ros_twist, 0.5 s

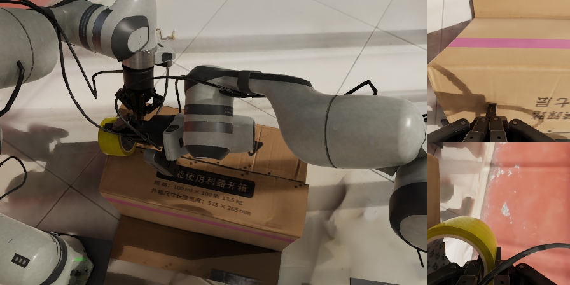R 303 316 377, 0 97 -24, -5 24 97, 15. L 385 280 290, -43 3 -90, -7 -100 0, 0. Camera -38 15 1151, 40 6 -91, 15 -99 0

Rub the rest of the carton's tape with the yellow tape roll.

right_twist: {linear: {x: 0.005, y: 0.021, z: -0.018}, angular: {x: 0.04, y: 0.09, z: -0.11}}
right_gripper: {position: 0.000}
left_twist: {linear: {x: 0.000, y: 0.000, z: 0.000}, angular: {x: 0.00, y: 0.00, z: 0.00}}
left_gripper: {position: 0.000}
